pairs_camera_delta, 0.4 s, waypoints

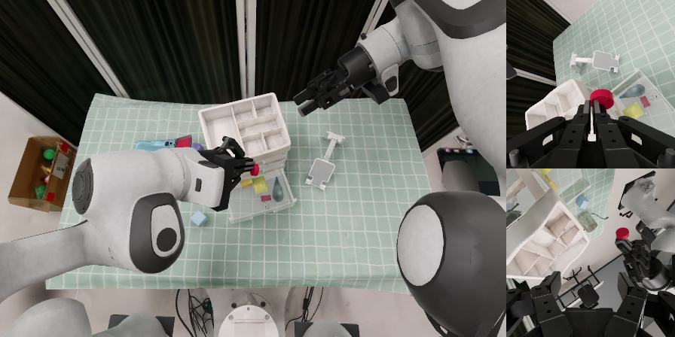R 109 -144 606, -81 50 31, 1 53 -84, 65. L -15 -9 600, 62 -10 78, -17 95 25, 3. Camera 848, 1 -38 -93

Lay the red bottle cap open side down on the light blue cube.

R: position x=-22 y=+41 z=-18 rotation rx=-14.6 ry=-6.0 rz=+13.9 grip=+1 | L: position x=-12 y=-56 z=-19 rotation rx=-2.8 ry=+14.9 rz=-15.1 grip=-3
